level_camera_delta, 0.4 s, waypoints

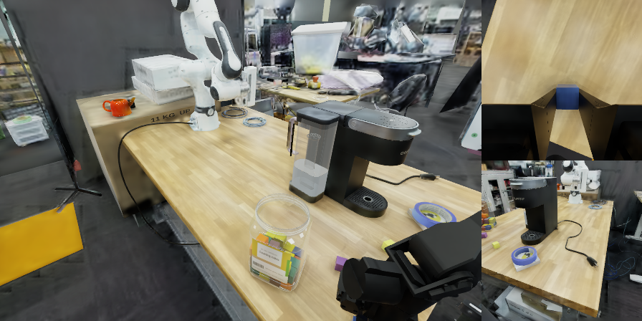R 225 524 237, -22 97 12, 48 0 88, 22. Camera 541, -1 50 87, 100 2 0

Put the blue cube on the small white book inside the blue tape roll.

R532447518500502503494
